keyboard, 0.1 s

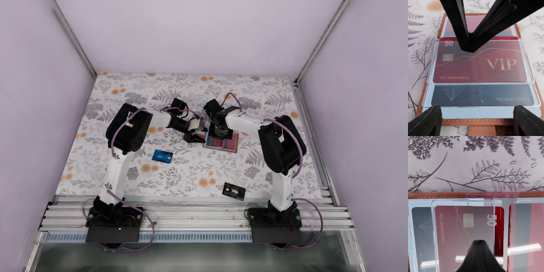R 107 820 468, 5 96 26, 98 0 -18, 0. L 37 835 475, 87 46 -16, -18 0 -98, 58. Camera 850, 4 87 49, 100 -4 0

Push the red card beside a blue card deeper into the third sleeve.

R> r2 w1 L> x1
